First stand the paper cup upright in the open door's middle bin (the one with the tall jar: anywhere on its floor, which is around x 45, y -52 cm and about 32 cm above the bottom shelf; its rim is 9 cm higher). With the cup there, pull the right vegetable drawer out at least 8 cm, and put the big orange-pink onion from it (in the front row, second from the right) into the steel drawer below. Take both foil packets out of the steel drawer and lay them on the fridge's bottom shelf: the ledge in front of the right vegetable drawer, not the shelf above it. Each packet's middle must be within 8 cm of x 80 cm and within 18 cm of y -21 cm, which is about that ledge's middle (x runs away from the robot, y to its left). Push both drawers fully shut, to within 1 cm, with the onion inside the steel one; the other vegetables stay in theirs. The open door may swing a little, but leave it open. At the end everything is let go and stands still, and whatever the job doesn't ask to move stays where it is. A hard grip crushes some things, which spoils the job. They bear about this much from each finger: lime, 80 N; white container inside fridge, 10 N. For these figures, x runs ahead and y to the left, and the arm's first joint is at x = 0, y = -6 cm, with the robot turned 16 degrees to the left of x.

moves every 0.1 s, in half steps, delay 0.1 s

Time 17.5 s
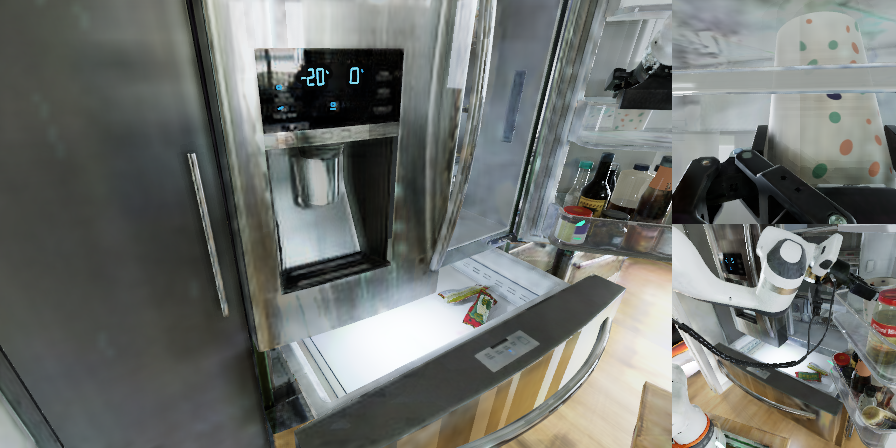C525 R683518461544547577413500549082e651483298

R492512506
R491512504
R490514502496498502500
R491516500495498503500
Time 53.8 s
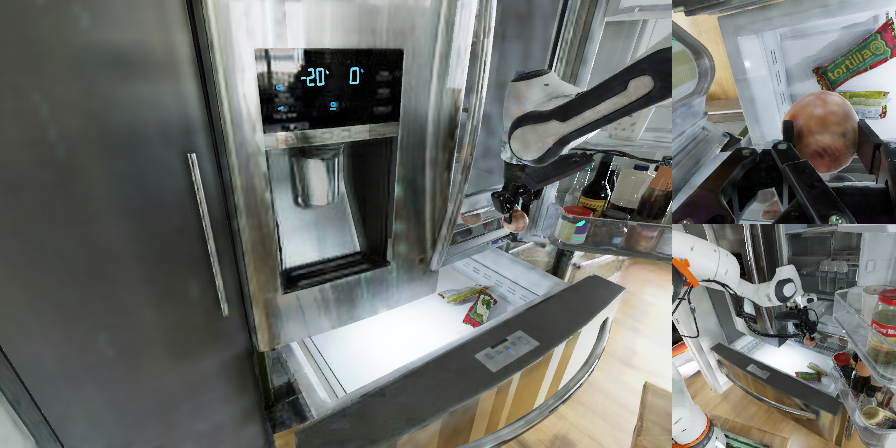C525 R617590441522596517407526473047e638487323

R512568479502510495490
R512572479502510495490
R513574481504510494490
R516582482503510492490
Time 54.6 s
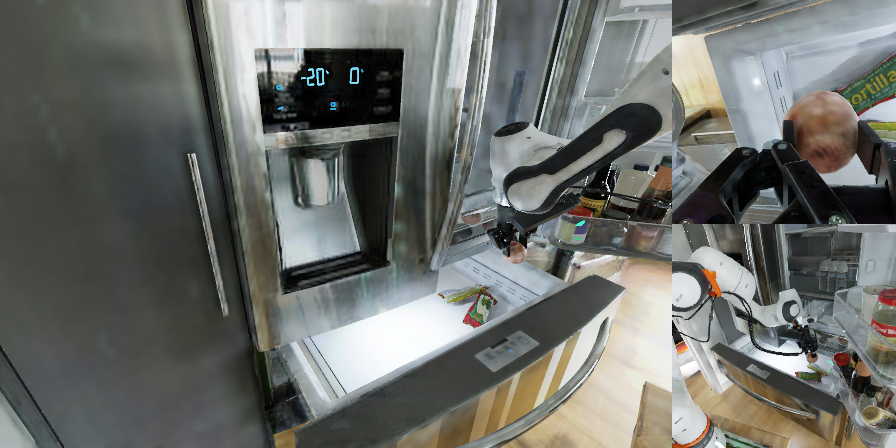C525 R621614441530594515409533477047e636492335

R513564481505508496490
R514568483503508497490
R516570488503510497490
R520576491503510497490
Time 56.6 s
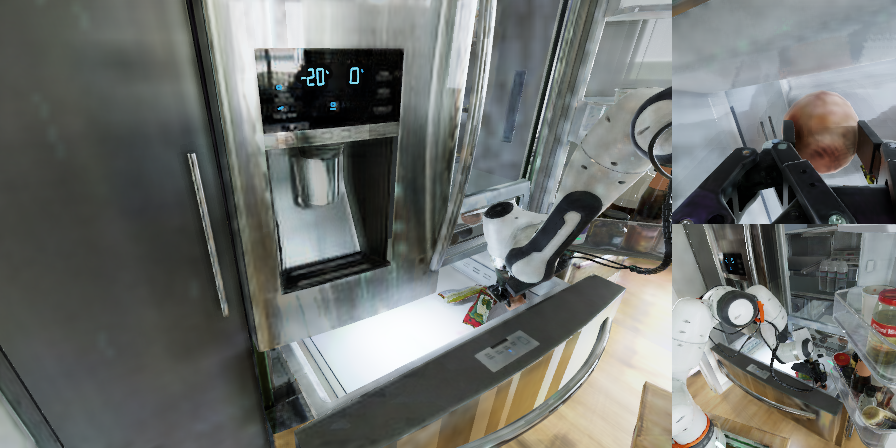C525 R635661447538592513410540480047e630516362

R498508492503506503490
R498508492503506503490
R497502493503506503490
R497498493503506503490
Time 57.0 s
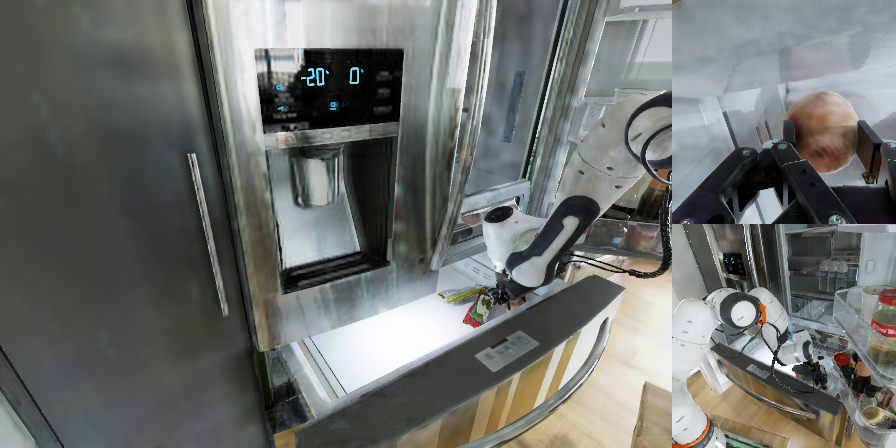C525 R635663448538592513410540480047e630517364

R497498493503506503490
R497498493503506503490
R497498493503506503490
R497498493503506503490
R497498493503506503490
R497498493
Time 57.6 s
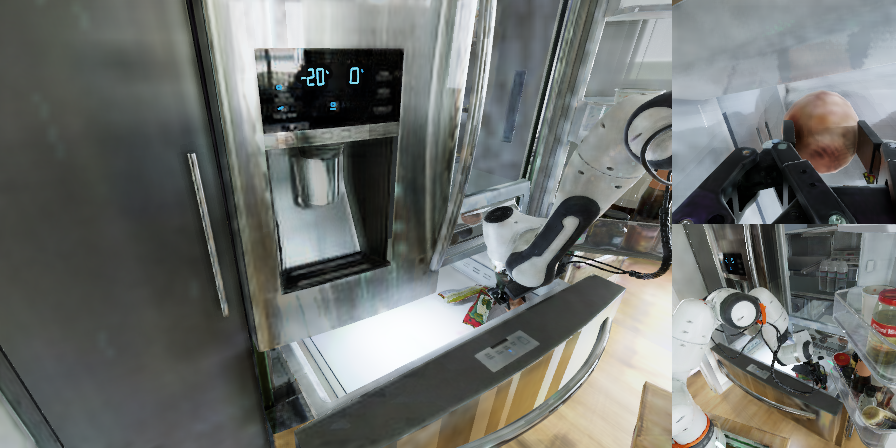C525 R635663448538592513410540482047e630517364

R497498493
R497498493
R497498493
R497498493
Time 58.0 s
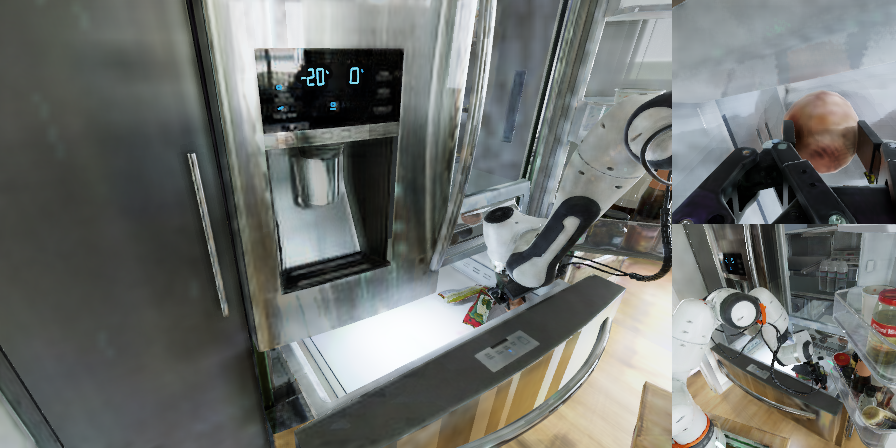C525 R635663448538592513410539484047e630517364

R496498491500498500522
R496496491500498500522
R496496491500498500522
R500496491498500501515
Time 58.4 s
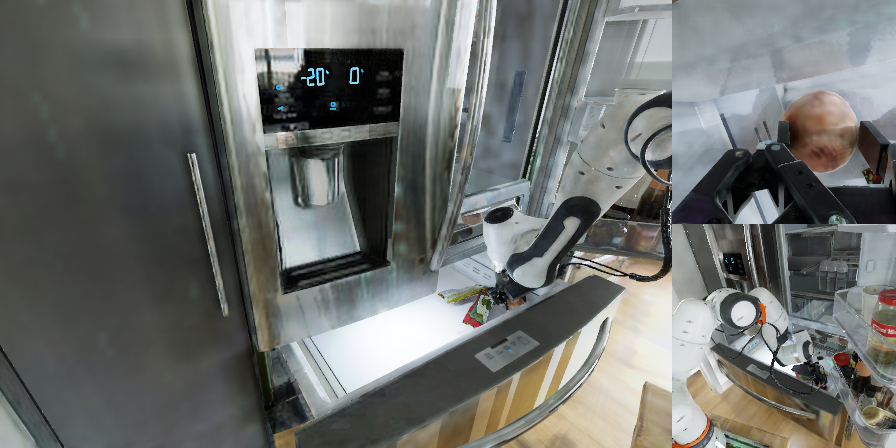C525 R635663448537592514410539483059e630517364

R503496492498500501505
R504494494
R504494494
R502492495
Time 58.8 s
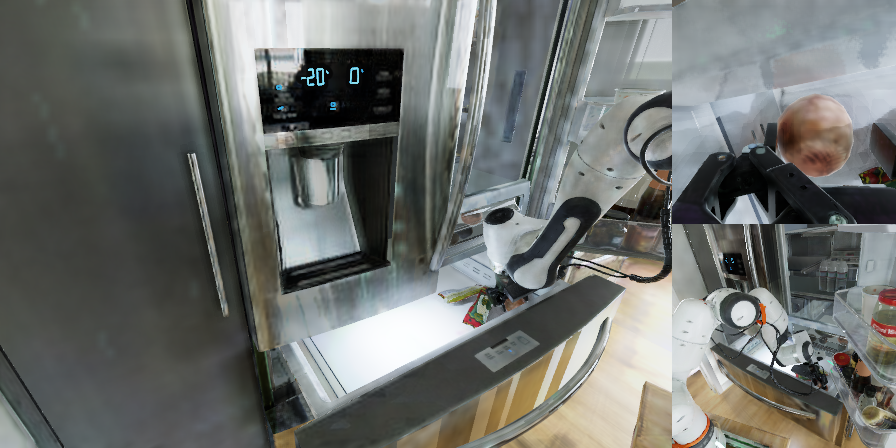C525 R635664447537592514410539483069e629517363

R501492497
R501492497
R501494497
hold
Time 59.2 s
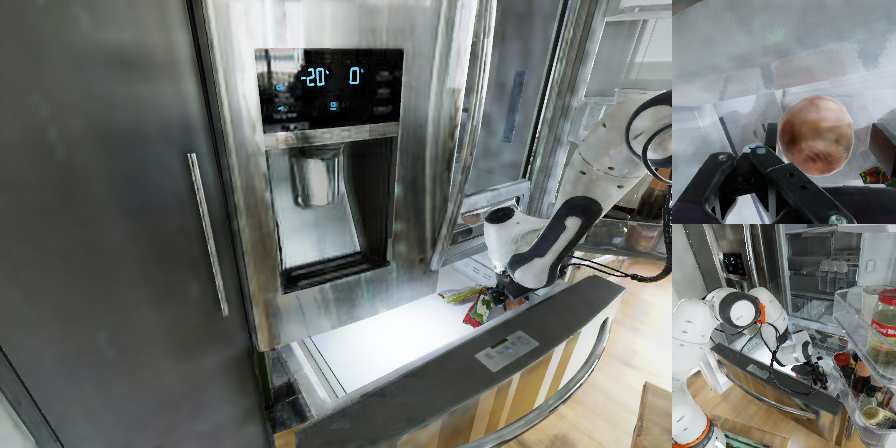C525 R635663447537592514409539483069e630517363

R487458486
R471416476
R461388472503506507500
R458374467503510512500
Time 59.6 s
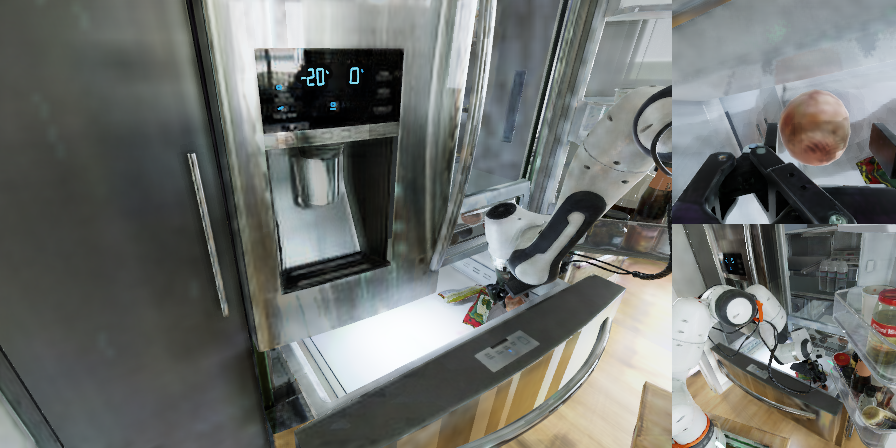C525 R633658447535592515409538484069e630513360

R464384466507516521500
R474400468511522528500
R480416472513526533500
R481426478516528539500
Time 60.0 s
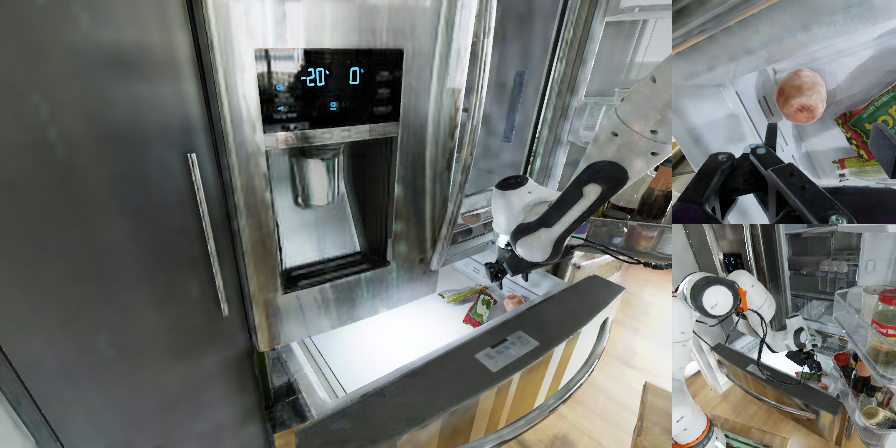C525 R627641444527595518404528495069e633502350

R479428483519528540460
R475428485519528542460
R474426486519528542460
R474426486519528542469
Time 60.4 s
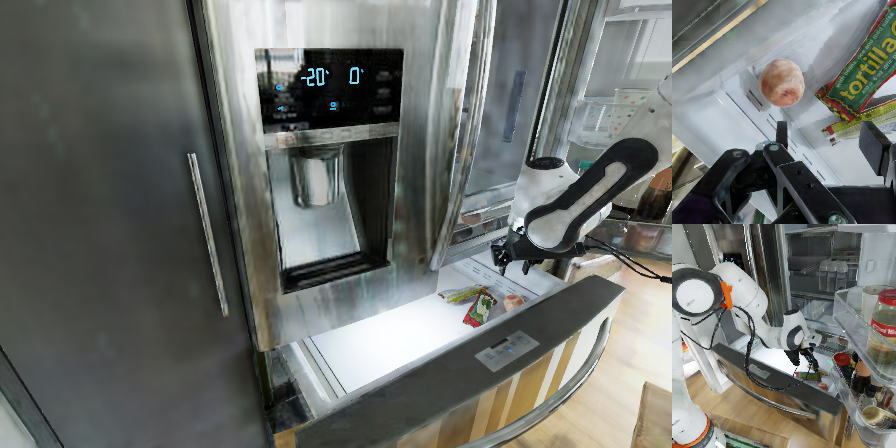C525 R624630443510596524401507513051e638495341

R474424488520528539479
R475424489520528539489
R475426494520526537500
R475426498519526535500
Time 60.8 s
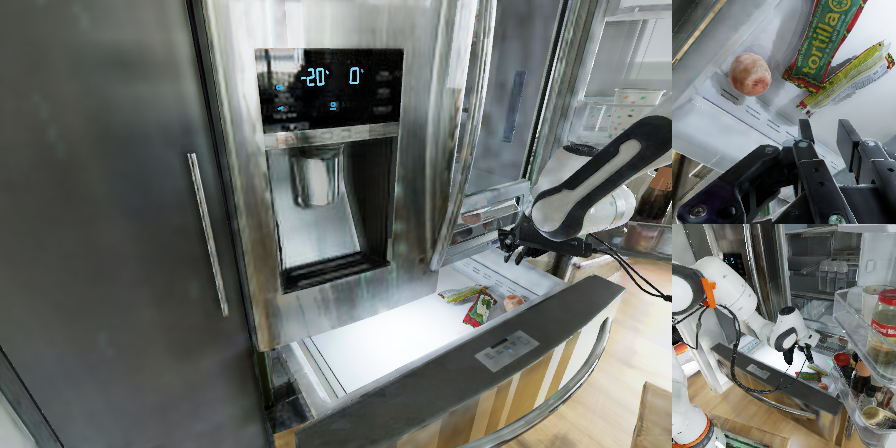C525 R620619442493594534406483528025e641490332

R467438524516518526500
R458448548511512519500
R459464554508506512500
R455476574504504509500
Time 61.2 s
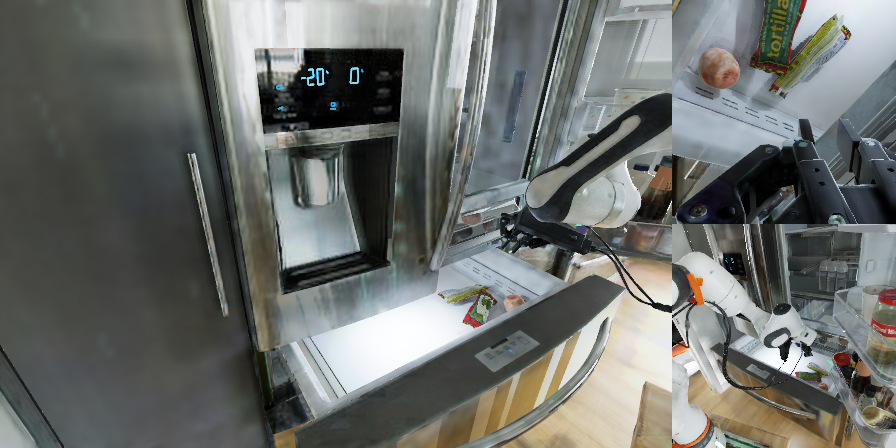C525 R616610443485589543412468535025e641488327

R449486590501504506500
R451498585
R445508592
R444514597495502503500
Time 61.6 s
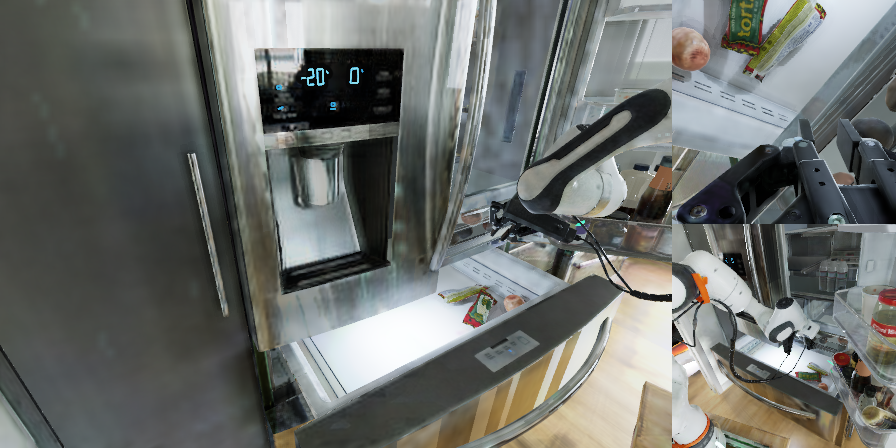C525 R611606452484587546413466535025e641489330

R452516586
R450516592
R445514600
R441514609
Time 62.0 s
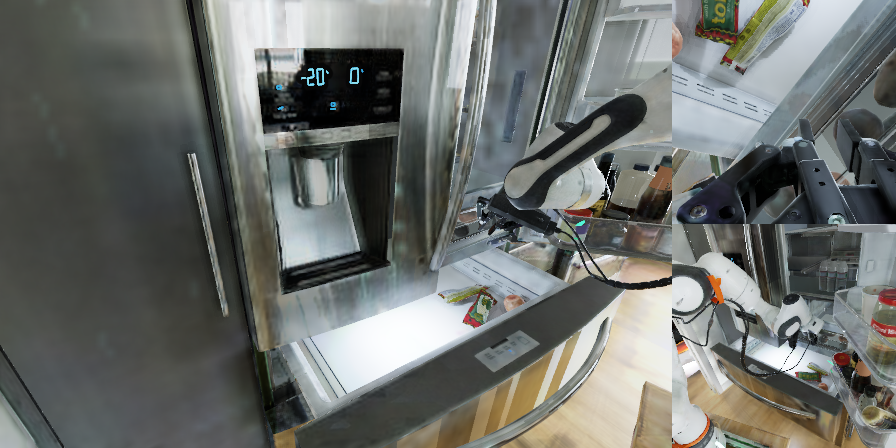C525 R606606461484588545413466535025e639492337

R436514618
R431514622
R432514624
R432514624
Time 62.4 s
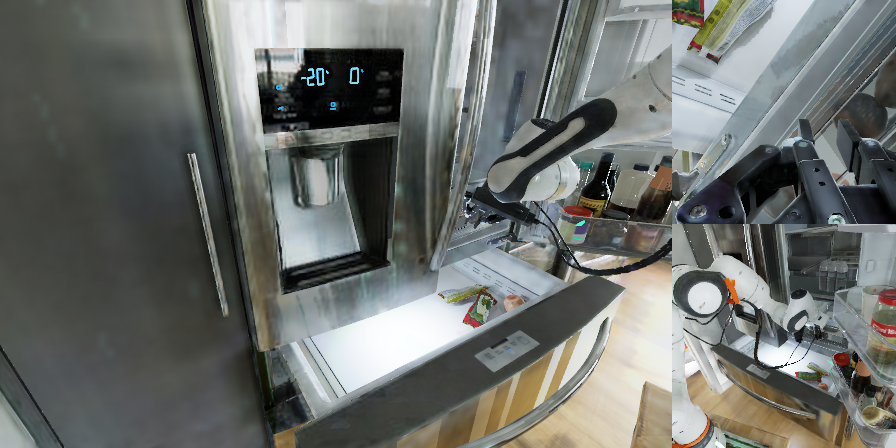C525 R600606472483588544413466536025e637498345

R432514624
R433514622
R433516622
R436516618
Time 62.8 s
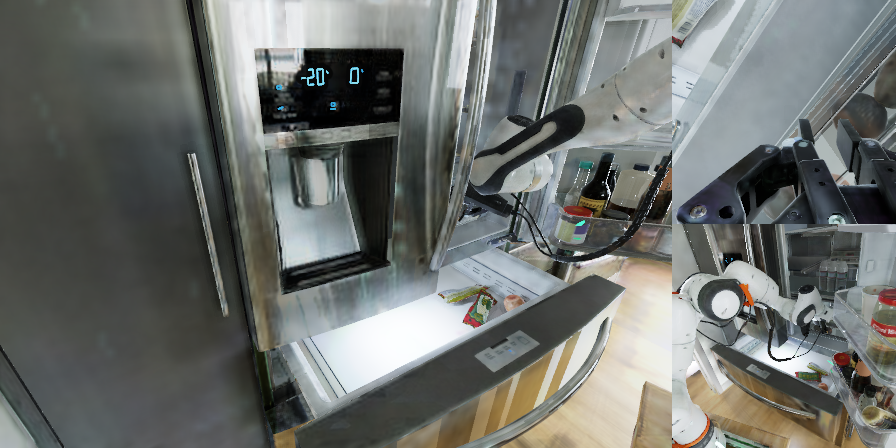C525 R593606485483588544413465536025e633505354

R441516609
R448516597
R459516574
R466516564
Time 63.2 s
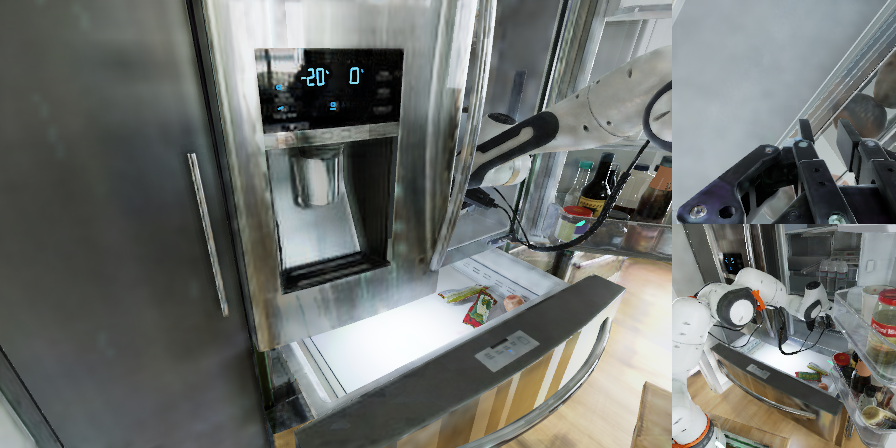C525 R587606496482588544413465535025e630514361

R471516556
R473516550
R475516547
R476516544
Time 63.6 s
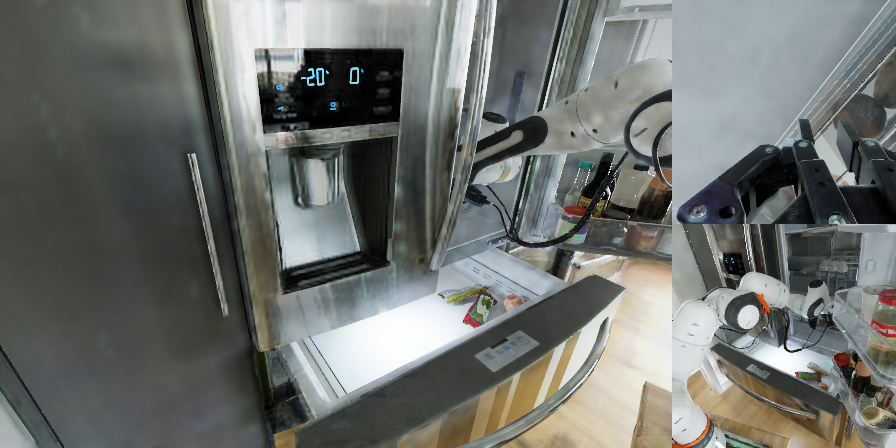C525 R584606501482588544413465535025e628519364

R480516538
R479516536
R481516535
R480516533
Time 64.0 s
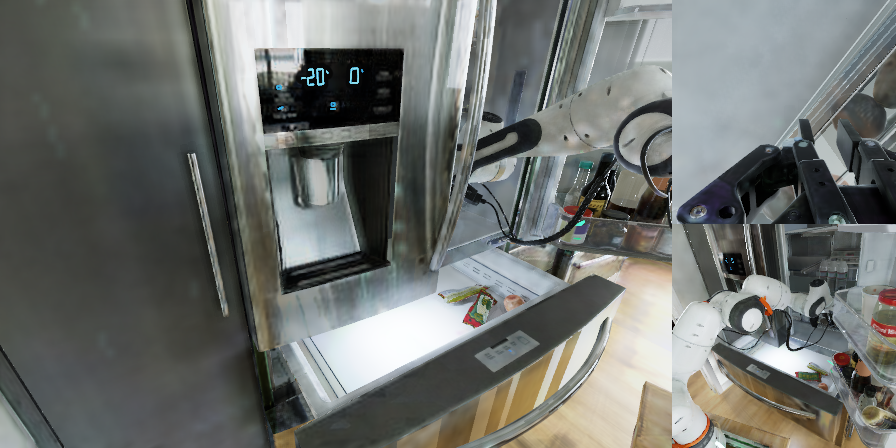C525 R582606504482588544413465535025e628522366

R483516530
R487516524
R490516520
R491516518
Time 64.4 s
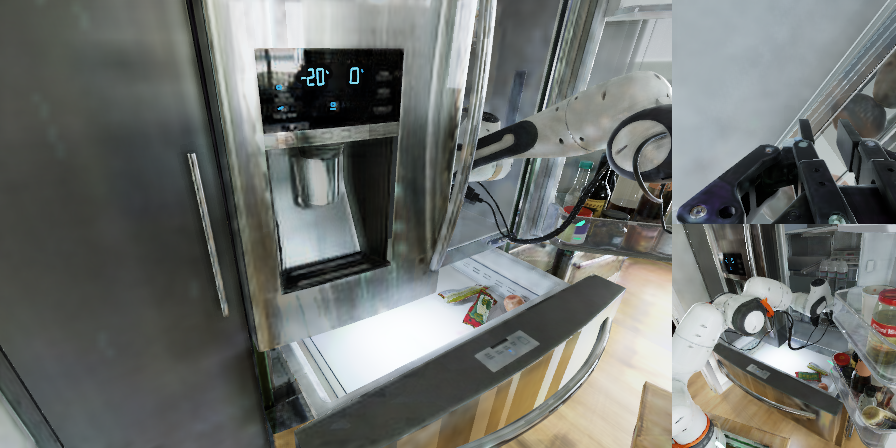C525 R581606506482588544413465535025e627525368

R492516515
R492512515
R492504515
R493494514
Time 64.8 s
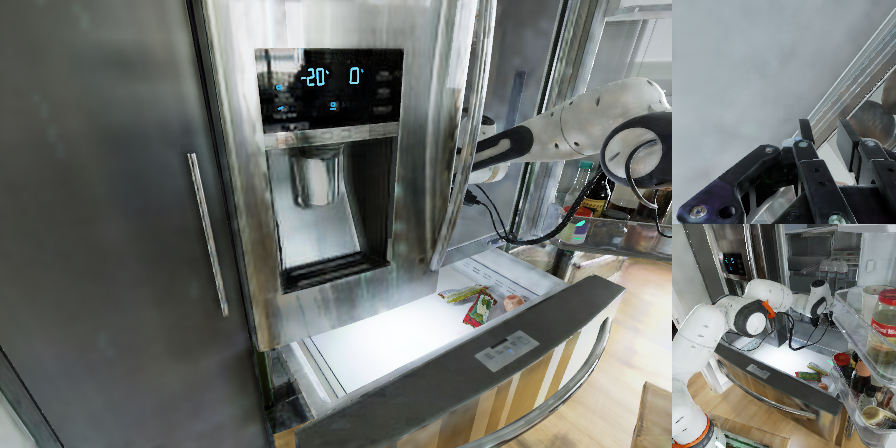C525 R581609507484589543413466537025e626527369

R498490510
R500490504
R501490502
R502490499
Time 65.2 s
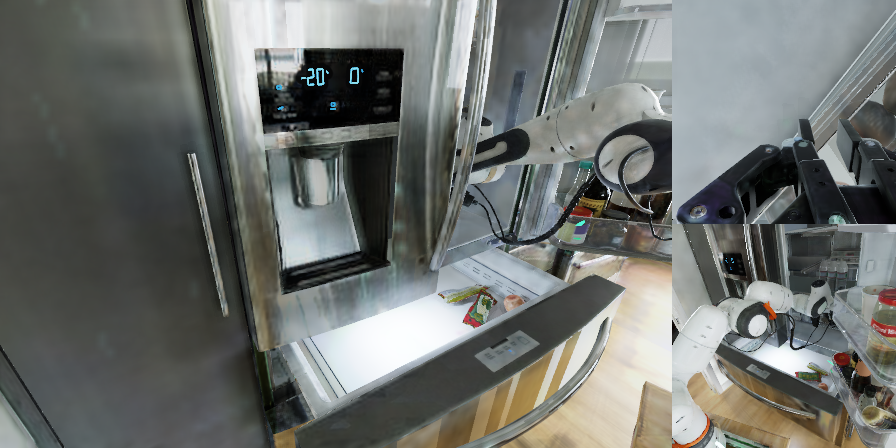C525 R580609508484589543413466537025e625529369

R502492499
R502492499
R502492499
R516488473
R530484446
R543482421
R542490414
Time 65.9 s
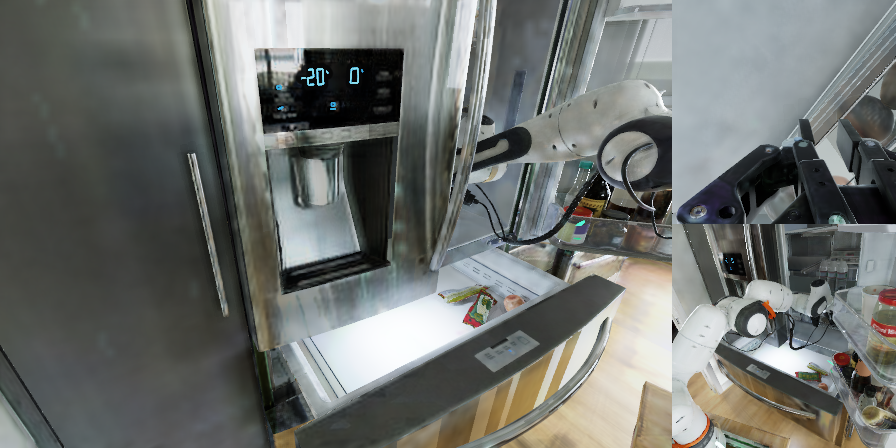C525 R581607508484588545414465536025e626527368

R546500395488500497500
R548510381480502496500
R550514371478504495500
R542516386479504497500
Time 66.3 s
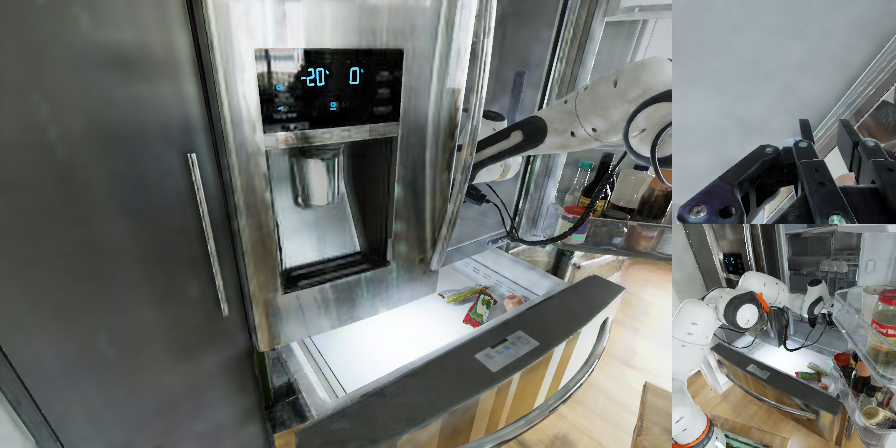C525 R586605499485589543414467538025e628517363

R544516380476506496500
R544518376473506495500
R546518366471506494500
R537516386476506496500
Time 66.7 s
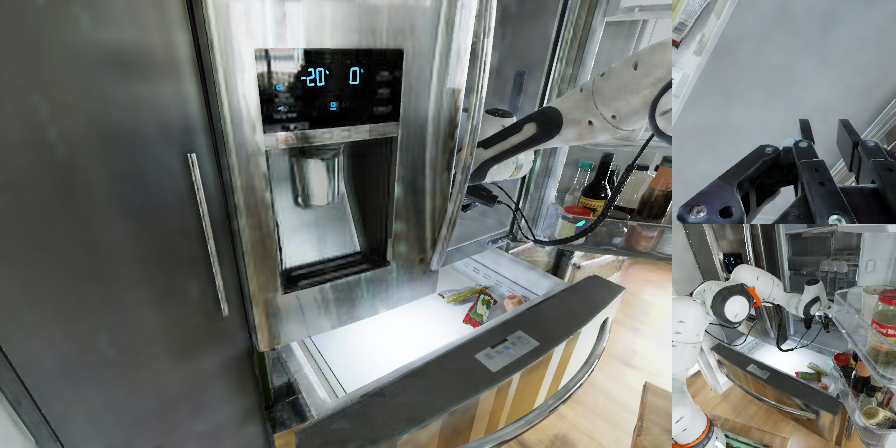C525 R591607488489593536414473543025e630510358

R537514381474506497540
R538516377473506495540
R542518368471508494540
R533514386476506496531
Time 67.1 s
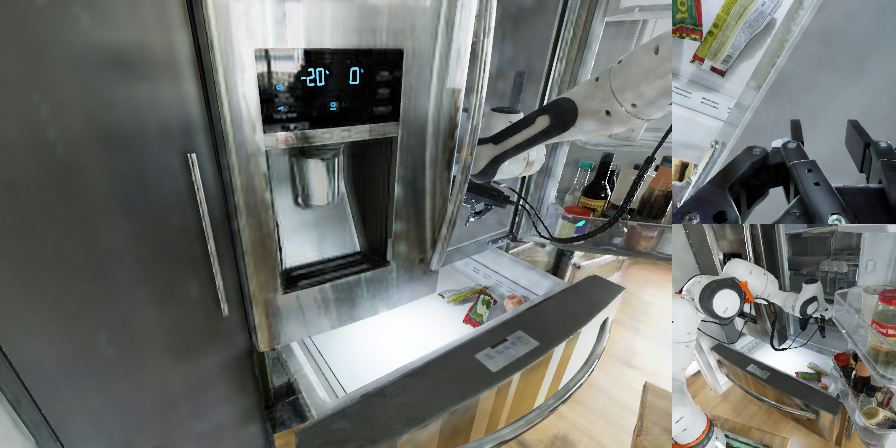C525 R596608477493596526415480548042e631505353

R533518386476506496522
R533524381475506494512
R534528378473506495500
R533544381472506493500
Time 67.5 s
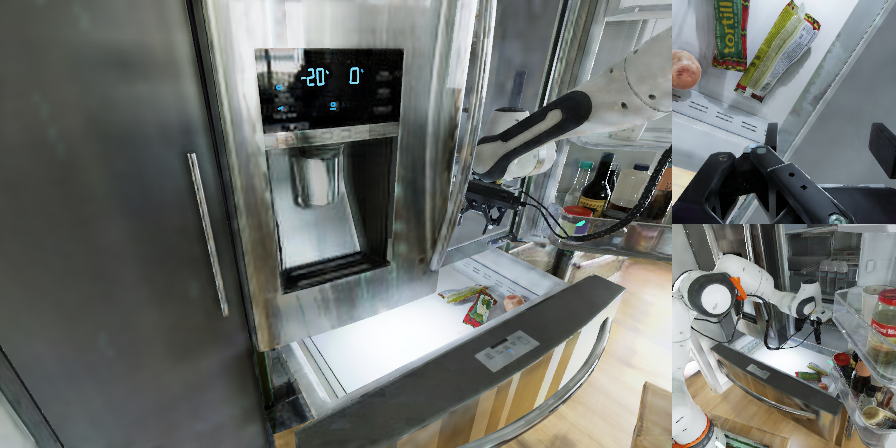C525 R601610465496599516416488553068e632501348

R532556384472506493500
R526554400478506495500
R519568414480504494500
R515578423482504495500
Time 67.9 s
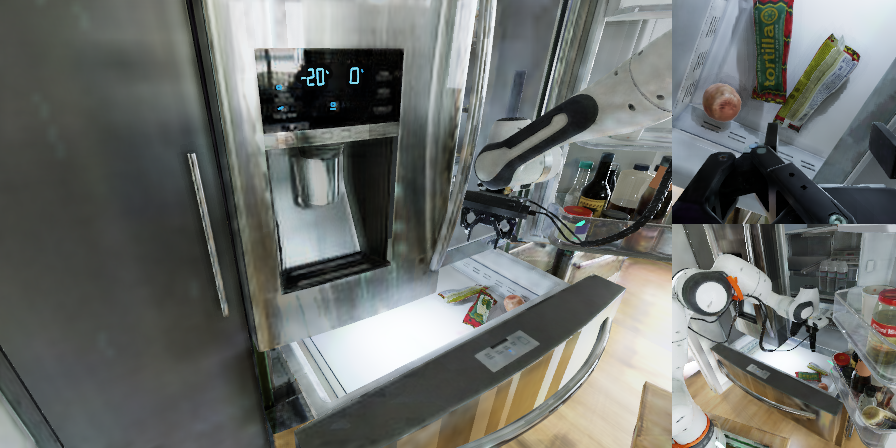C525 R605617454500600506418496557068e632500347

R511580433484504494500
R506594446486502493500
R503602459489502494500
R499606470491500495500
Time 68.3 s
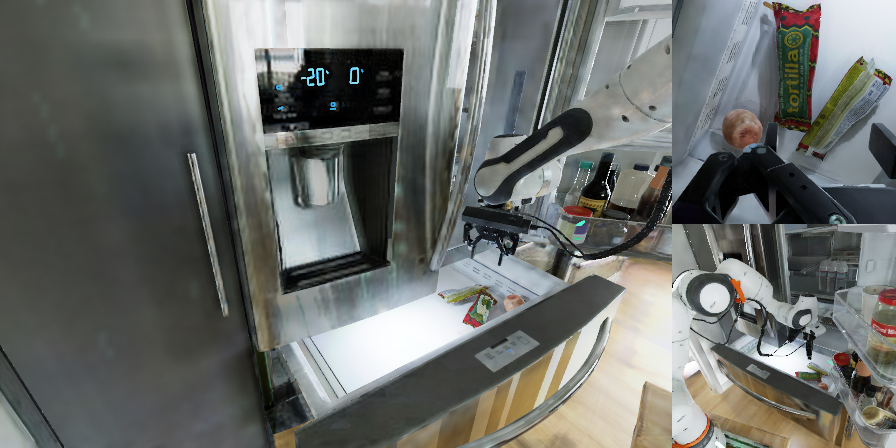C525 R606627447502600499419503559068e631502349

R501590478494500496500
R501580482494500496500
R500568487
R498558490
